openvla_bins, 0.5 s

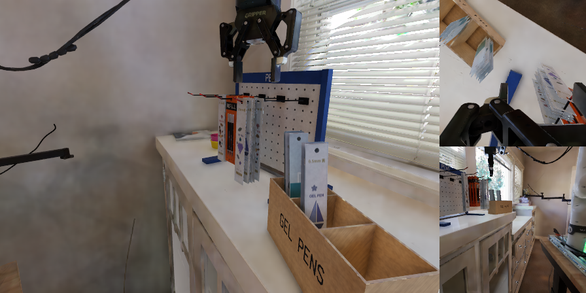R 63 -119 421, 0 97 23, -79 -14 59, 70. Camera 272, 0 -96 -27

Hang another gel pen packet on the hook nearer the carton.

147 150 90 118 57 113 204
